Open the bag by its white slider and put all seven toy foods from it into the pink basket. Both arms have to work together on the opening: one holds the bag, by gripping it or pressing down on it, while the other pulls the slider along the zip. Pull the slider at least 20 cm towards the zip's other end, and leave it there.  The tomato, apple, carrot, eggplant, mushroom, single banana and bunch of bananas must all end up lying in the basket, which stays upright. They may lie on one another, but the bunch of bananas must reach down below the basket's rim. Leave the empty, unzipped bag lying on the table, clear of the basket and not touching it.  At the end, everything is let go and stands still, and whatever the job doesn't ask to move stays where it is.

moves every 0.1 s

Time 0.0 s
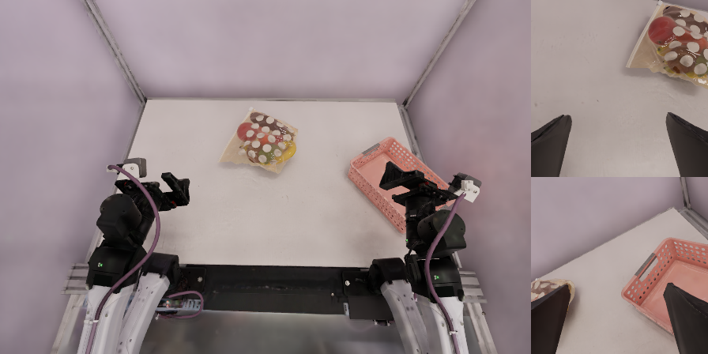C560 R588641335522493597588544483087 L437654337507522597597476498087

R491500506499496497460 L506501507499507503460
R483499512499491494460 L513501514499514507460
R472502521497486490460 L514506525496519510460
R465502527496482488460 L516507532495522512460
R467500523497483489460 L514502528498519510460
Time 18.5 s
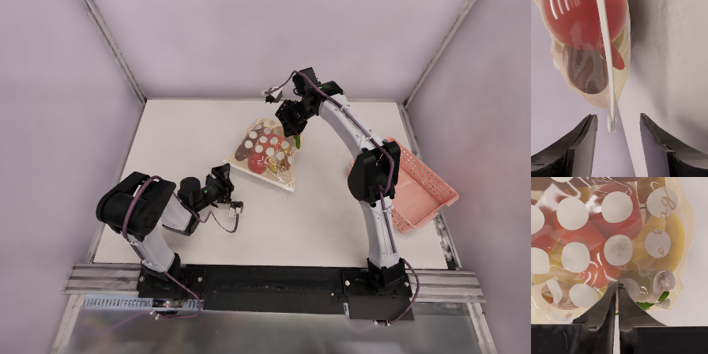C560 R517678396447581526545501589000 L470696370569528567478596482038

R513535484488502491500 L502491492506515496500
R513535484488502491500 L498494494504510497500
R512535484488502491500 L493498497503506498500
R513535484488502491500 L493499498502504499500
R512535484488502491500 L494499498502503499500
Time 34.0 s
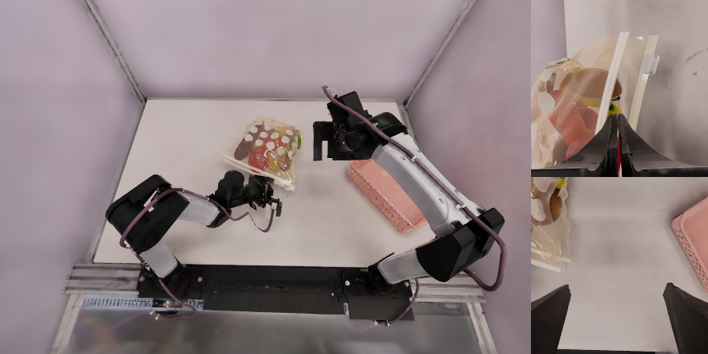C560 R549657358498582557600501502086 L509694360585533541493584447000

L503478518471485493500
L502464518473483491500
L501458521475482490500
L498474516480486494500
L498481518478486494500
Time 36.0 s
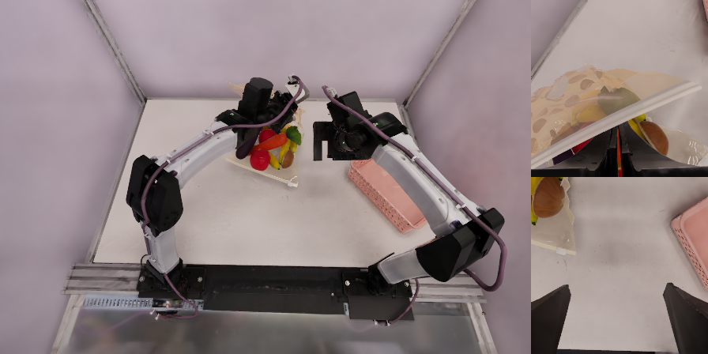C560 R549657358498582557600501502086 L522655393573540556554518417000

L506501534481488495500
L508498536483488495500
L499493535487486493500
L488491530491483492500
L471494514494482494500
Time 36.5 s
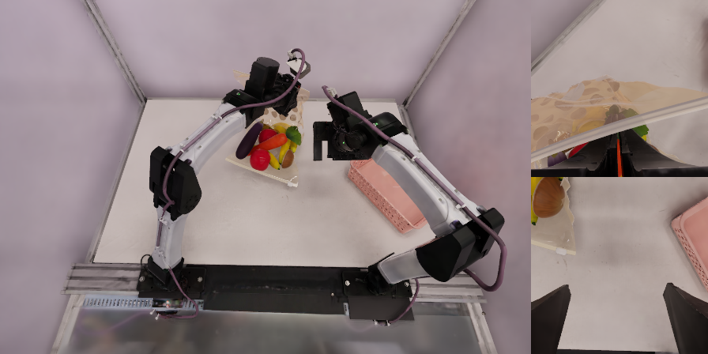C560 R549657358498582557600501502086 L525651405568541561565503424000

L461492503499482495500
L454492492502483496500
L452482485505486494540
L455470485509489492540
L459471486510491492540
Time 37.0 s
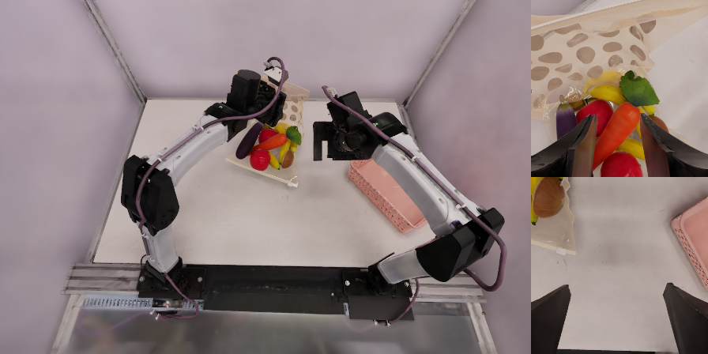C560 R549657358498582557600501502086 L508653398559541570576500436040

L460479485510498491540
L461487484510505491539
L462492483511510490526
R491503502499498502500 L464491483511513490500
R482506504498496503500 L468490481512514491500
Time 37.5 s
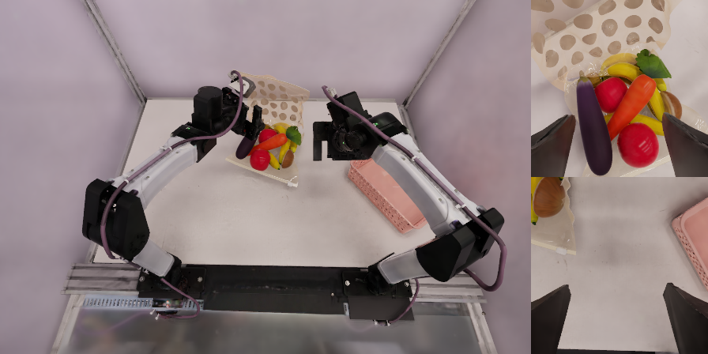C560 R549658358498582556600501503086 L491653391563531572576497435080

R473509506497495505500 L470489479513515491500
R476506507498495505500 L479490484511513494500
R470506510498495507500 L478492483511513494500
R464506513498494508500 L476493482511514494500
R455509515498493509500 L469499478510514494500
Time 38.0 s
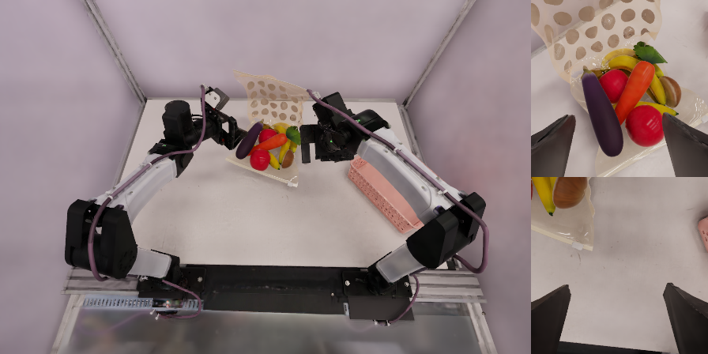C560 R539663360491586550599505511086 L478653384572519567568497427080

R462508513498494508500 L475497483509512495500
R462508512498494508500 L476494482510512495500
R462506513498494508500 L476495480511513495500
R456507515498493509500 L467499476510514495500
R463507512498494508500 L473498481508511496500
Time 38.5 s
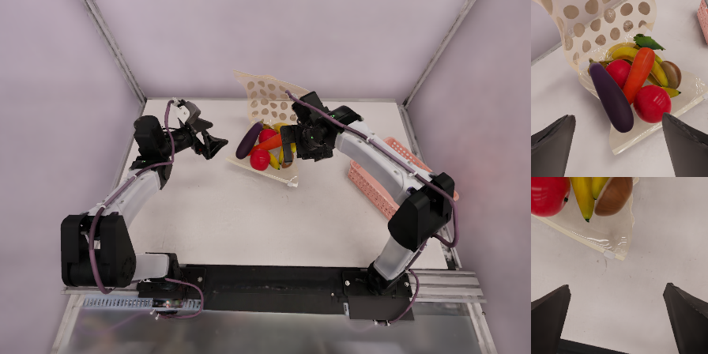C560 R526669363482588543598510519086 L464654379578508562562500422080

R464509510497494508500 L475501484505509496500
R464508511497494508500 L476507486503507496500
R459507513497493508500 L469513487500504496500
R462508511497494507500 L469514491499502496500
R467508509497494506500 L481510493498503497500
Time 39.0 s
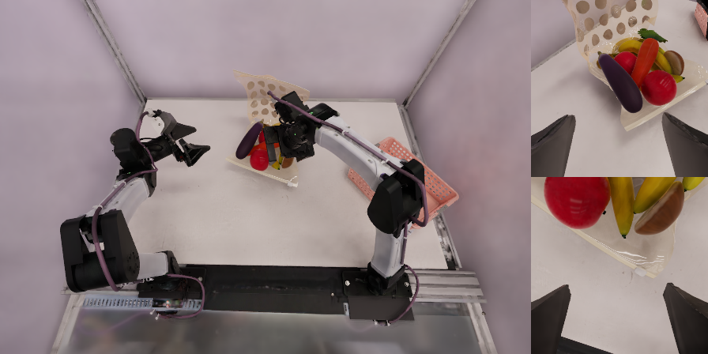C560 R514675366474590536595517526086 L453656375579501561561502421080

R473505508498496506500 L493509495497504498500
R477503509499497505500 L497509497496503498500
R480502508499497505500 L497510498496502498500
R482502507500497504500 L496510499495501498500
R484501506500498504500 L496511500495501498500
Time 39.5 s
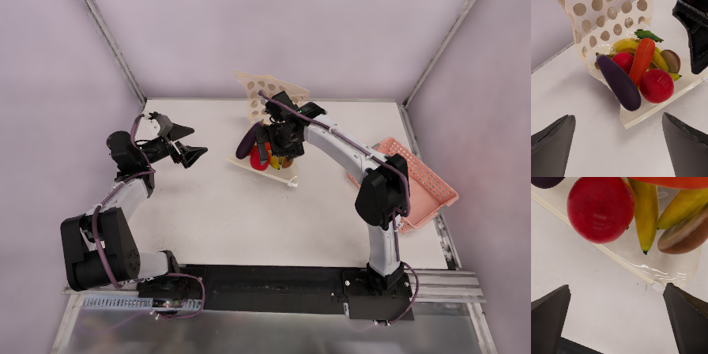C560 R507678369470590532593520529086 L452655374581500558558504419080

R486500506500498503500 L496511501495500498500
R486500506500498503500 L495512501495500498500
R487500506500498503500 L495512501494500498500
R489501504499498503500 L495511501495500498500
R492500502 L497507500496500499500
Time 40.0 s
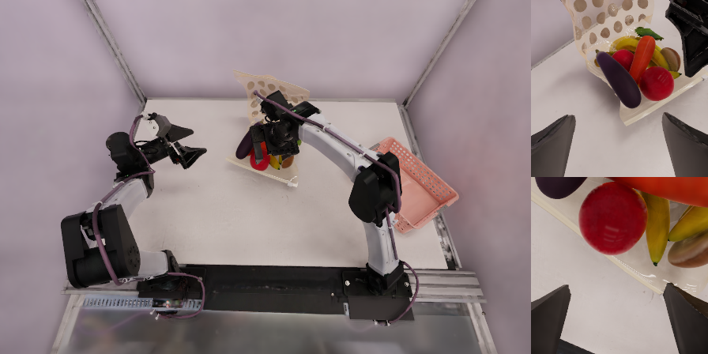C560 R503679371468589531593522531086 L451657374581500559559502419080

R494499501 L498506500496500499500
R496498500 L499507500496500499500
R496498500 L498507500496500499500
R497498501 L499507500496500499500
R497498501 L499506500496500499500
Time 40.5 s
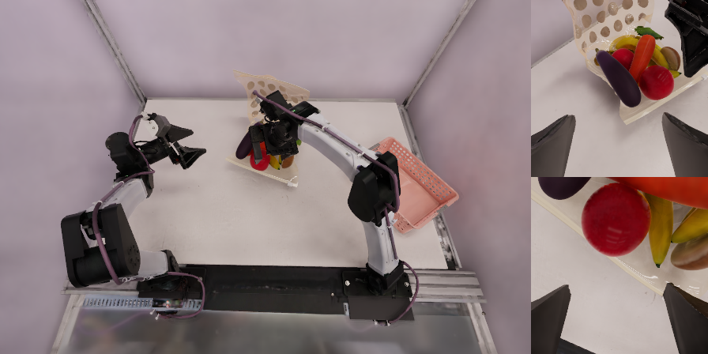C560 R503679371467589531592523531086 L450657374581501559559501419080

R497498501 L500505500
R498499501 L500502500
hold
hold
hold
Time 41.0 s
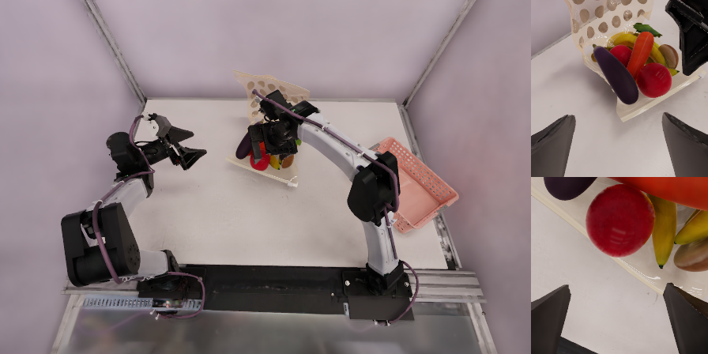C560 R502679371466589530592524531086 L450659373581502559559498419080

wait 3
R496506506
R491513512502500501500
R486524518
R483533521
R486524518
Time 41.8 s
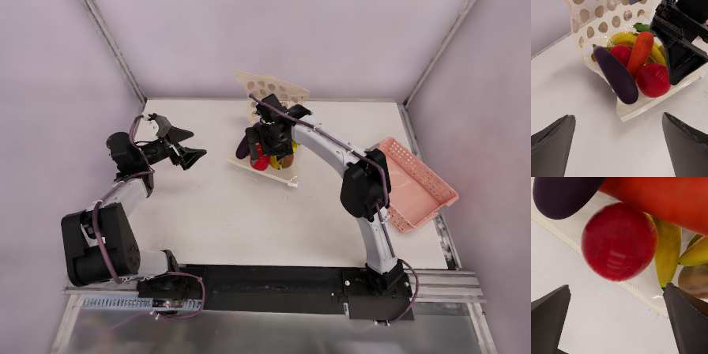C560 R499687375467590529592524531086 L450659373581502559559498419080

R487522517503500501500
R487518515503500502500
R486519515503500502500
R487524513
R491518508
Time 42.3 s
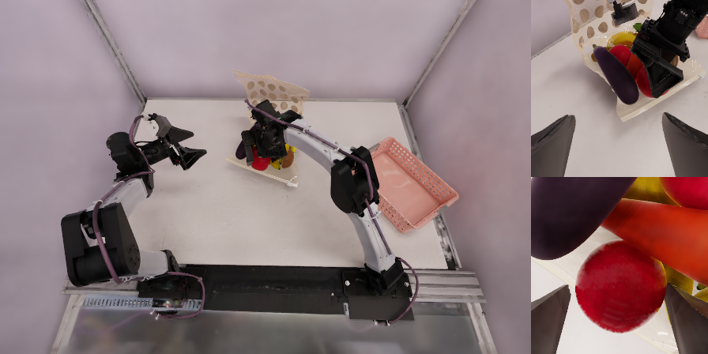C560 R495695379466589530592524532086 L450659373581502559559498419080

R496513504
R501508501499501498460
R503507499499501498460
R505500497498501496460
R508493494497501495460
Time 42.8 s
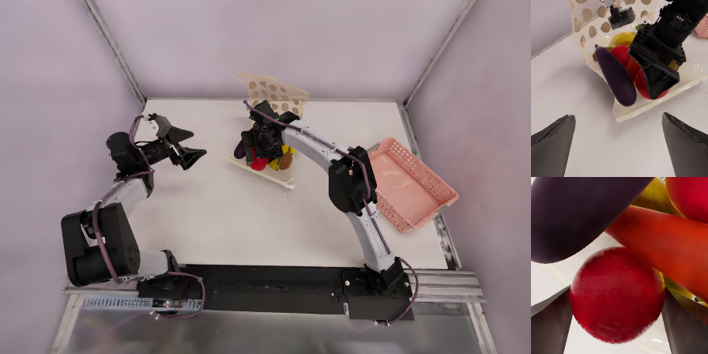C560 R493696379464588530591526533075 L450659373581502559559498419080

R510481493497501495460
R513469492498501495460
R523462485500499492490
R534460478501497488490
R543463471501495486490
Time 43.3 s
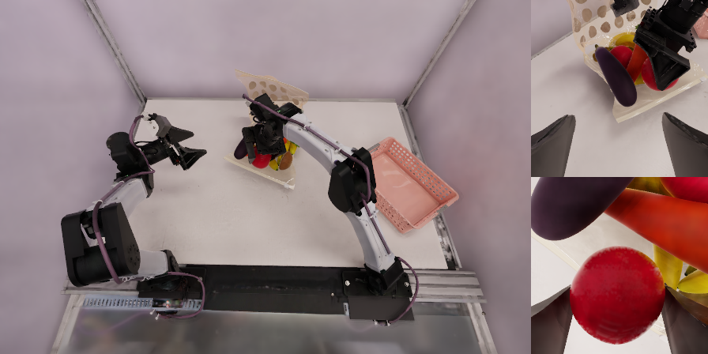C560 R496689378468591528592522533075 L450659373581502559559498419080

R543459470502495487490
R540461472503495489490
R532472477502497491490
R534475474501497490490
R538474469501497490490
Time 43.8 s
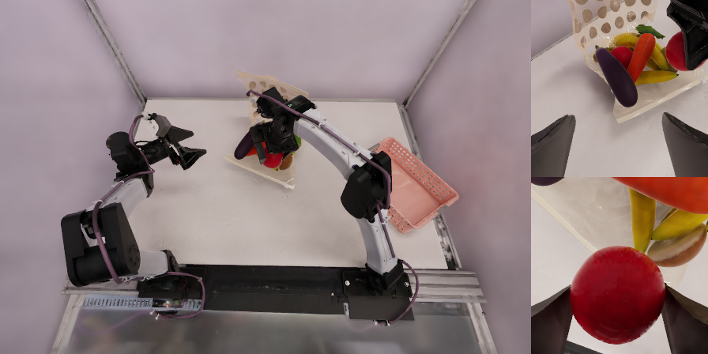C560 R506678370476593528592512538075 L450658374581502559559498419080

R533477473501497491490
R525478480502498494490
R515484489502499496490
R512494492501500496490
R511496492500500496490
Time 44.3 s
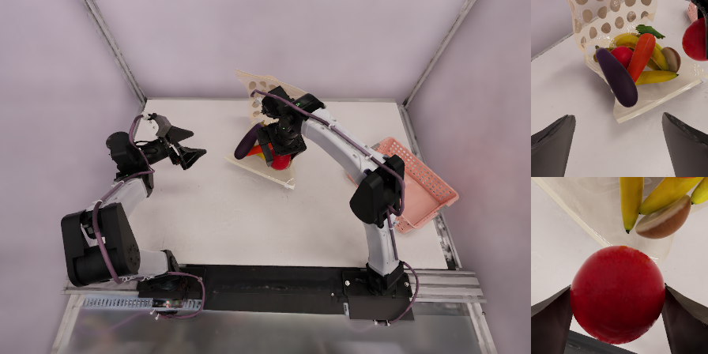C560 R511673366479593528591509540075 L450658374581501559559498419080

R510496493500500497490
R509495493
R507494495
R504494497
R501497499
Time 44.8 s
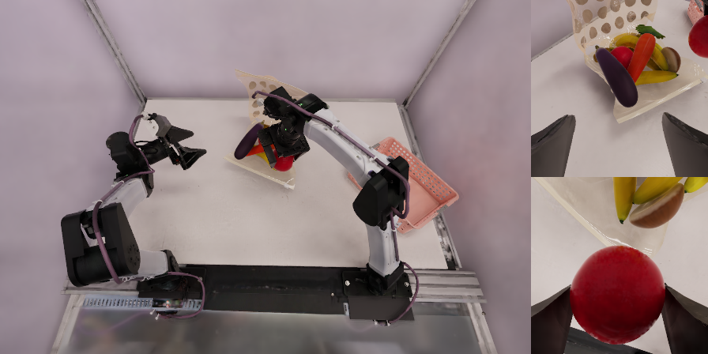C560 R513671364481594529591506540075 L450658374581501559559498419080

hold
R499503501
R499503501
R499502501
R499502501
R499502501
R499502501
R499502501
R499502501
R499502501
R499502501
R499502501
R499502501
R499502501
R499502501
R513502500501498498490
R527502500502495497490
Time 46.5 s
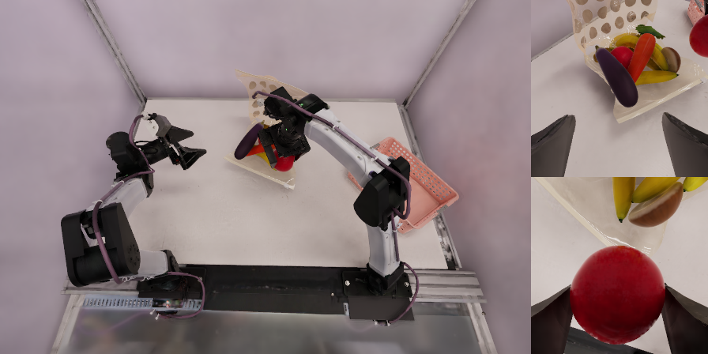C560 R514673363482594527591505542075 L450658374581501559559498419080

R540502498502495496490
R548492498504495497490
R550483501507496499490
R537481502507496501490
R537486502506496500490
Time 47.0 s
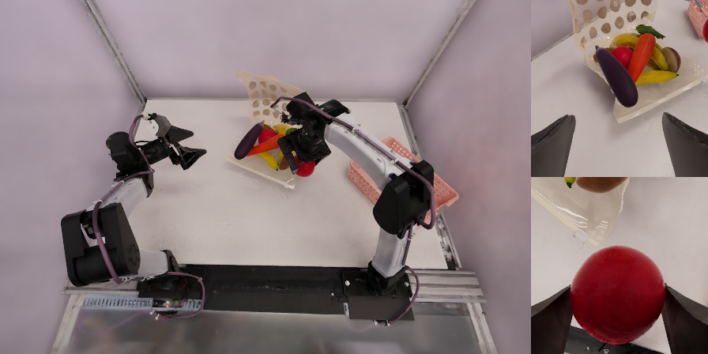C560 R531674361487596526589500545075 L450658374581501559559498419080

R538491503504496499490
R546495502503496497490
R539493502503497498490
R538491505504496499490
R538491506504495499490
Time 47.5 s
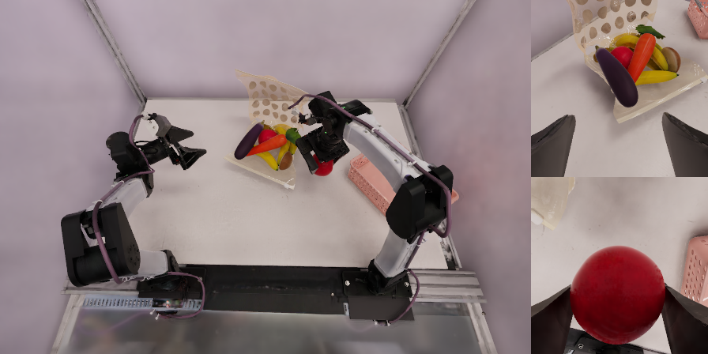C560 R545675362491596526588496548075 L450658374581501559559498419080

R544493508503496499490
R537493506503497499490
R536493508503496499490
R535493508503495499490
R541494511503496499490
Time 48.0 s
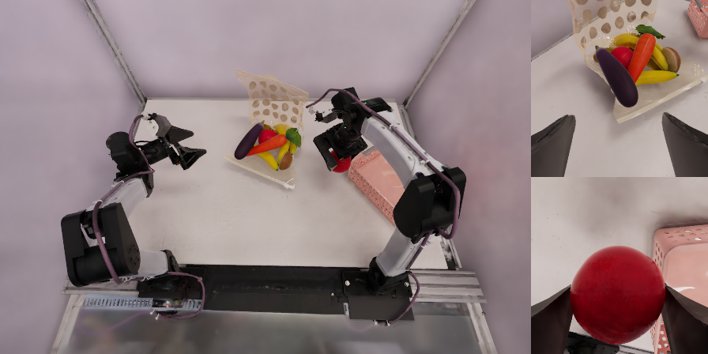C560 R560675365493596526586493550075 L450658374581501559559498419080

R536494509503497499490
R536494510502497499490
R535495511502496499490
R540495514502496499490
R534495513502497499490
